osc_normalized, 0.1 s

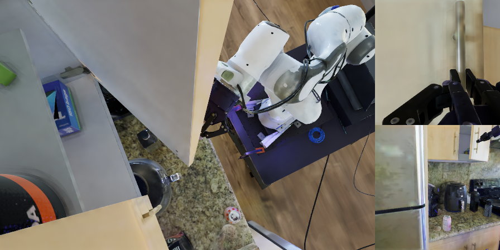R 483 17 669, 85 39 -34, -42 91 -1, 13. Camera 540 116 1469, -8 -17 -98, -90 44 0

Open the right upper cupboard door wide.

[-0.060, -0.042, 0.000, 0.000, 0.000, 0.035, 1.00]
